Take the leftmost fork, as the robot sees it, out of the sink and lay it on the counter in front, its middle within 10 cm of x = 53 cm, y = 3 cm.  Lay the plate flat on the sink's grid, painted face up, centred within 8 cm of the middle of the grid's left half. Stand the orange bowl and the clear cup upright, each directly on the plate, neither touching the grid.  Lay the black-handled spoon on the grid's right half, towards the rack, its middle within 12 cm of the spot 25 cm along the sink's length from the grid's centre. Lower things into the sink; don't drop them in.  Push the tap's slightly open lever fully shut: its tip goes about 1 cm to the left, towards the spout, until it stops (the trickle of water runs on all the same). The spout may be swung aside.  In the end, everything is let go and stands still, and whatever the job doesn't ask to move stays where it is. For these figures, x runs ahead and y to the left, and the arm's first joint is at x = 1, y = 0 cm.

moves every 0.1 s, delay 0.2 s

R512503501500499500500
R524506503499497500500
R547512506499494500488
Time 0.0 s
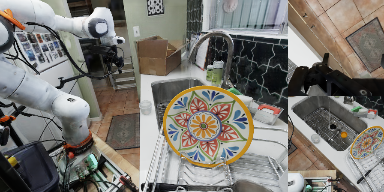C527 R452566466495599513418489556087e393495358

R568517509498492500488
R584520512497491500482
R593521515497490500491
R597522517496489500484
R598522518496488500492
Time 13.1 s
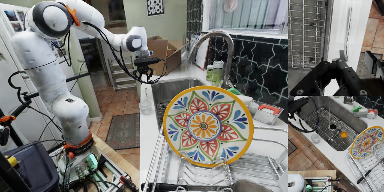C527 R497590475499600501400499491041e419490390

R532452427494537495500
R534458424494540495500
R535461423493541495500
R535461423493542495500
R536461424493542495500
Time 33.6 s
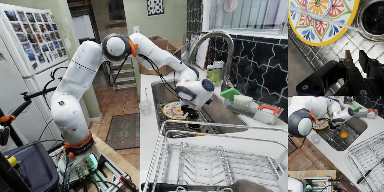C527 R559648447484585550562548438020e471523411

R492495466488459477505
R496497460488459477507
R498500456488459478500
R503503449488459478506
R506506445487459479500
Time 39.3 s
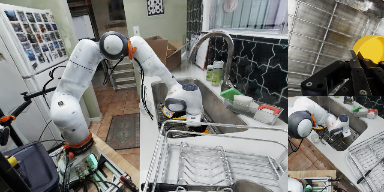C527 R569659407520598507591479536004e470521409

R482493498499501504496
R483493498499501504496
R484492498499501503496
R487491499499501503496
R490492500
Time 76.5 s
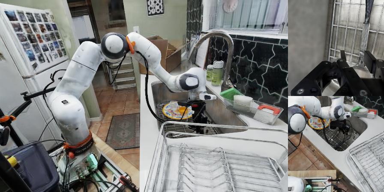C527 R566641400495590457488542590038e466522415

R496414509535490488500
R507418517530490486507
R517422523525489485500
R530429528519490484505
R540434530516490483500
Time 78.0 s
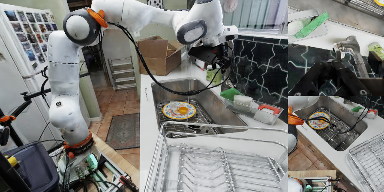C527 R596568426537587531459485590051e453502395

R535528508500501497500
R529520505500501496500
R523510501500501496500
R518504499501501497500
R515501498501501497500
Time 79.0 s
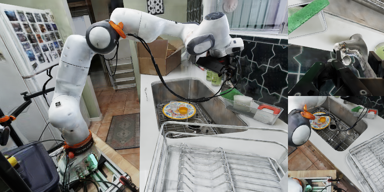C527 R608580432538587531459486590051e465512400

R505502500
R502500501
hold
R499498501
hold
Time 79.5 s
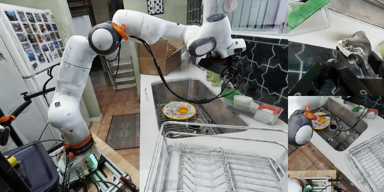C527 R610581431540586531459486590051e466513400

R498500500
R498500499
R498500499
R498500499
R498500499
R498500499
R496500503
R495500506
R494499508
R494498509
R494498510
R494497510
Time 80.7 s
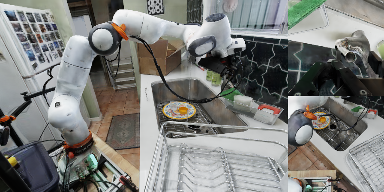C527 R610581433540586531458486590051e466513400

R494497510
R494496509
R494496509
R493496510
R494496508
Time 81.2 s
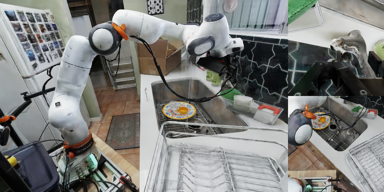C527 R609581435539586532457486589051e466513401

R495497506
R495497504
R495497504
R495497504
R495497504
R495498504
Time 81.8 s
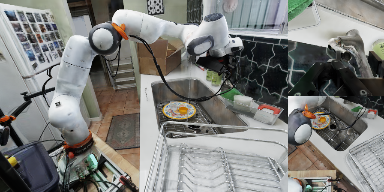C527 R609580437539586532457486589051e466513401

R495498504
R494498504
R494498504
R494498504
R495499504
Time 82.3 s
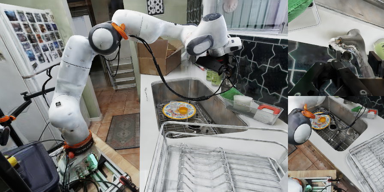C527 R609580437540586530460487591052e466513401

R496499504
R497499504
R498499504
R498499504
R499500504
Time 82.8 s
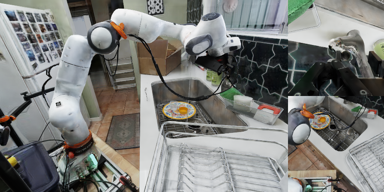C527 R608580436540586530460487591052e464512401

R499500504
R499500504
R499500504
R499500504
R499500504
R500497496
R501494487
R495477479501500501510
R488463470501500501510
R485454456500500501520
R485452443499500501512
R488460440498500501519
R492469441498500501509
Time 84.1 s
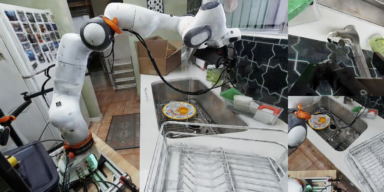C527 R604565432540586532459485590074e460507398

R496482451497499501512
R500491460497498500500
R504501470496498500500
R506506476496498500500
R507509479496498500500
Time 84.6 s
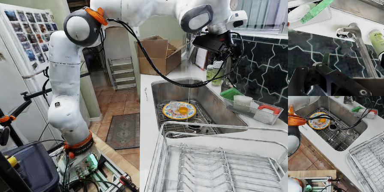C527 R599553421540585533461484590087e454502393

R508509479496498500500
R508508480496498500500
R508508480496499500500
R508507482
R508506487
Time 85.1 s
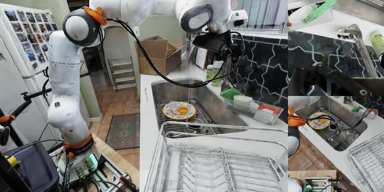C527 R599554419539586532460485590087e454502393

R507504494
R506501500
R505498503
R504496503
R502497503
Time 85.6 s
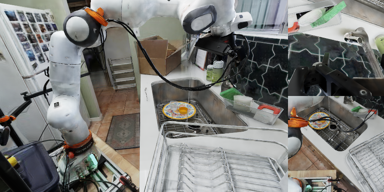C527 R600556415539587530460487590087e455503392

R501498502
hold
hold
hold
hold
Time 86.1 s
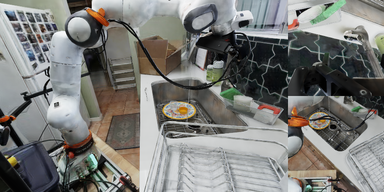C527 R601555415540587530459487590087e456503392

hold
hold
hold
hold
hold
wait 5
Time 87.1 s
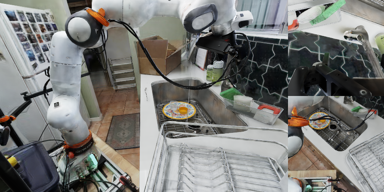C527 R601555416539587530460487591087e456503392

done
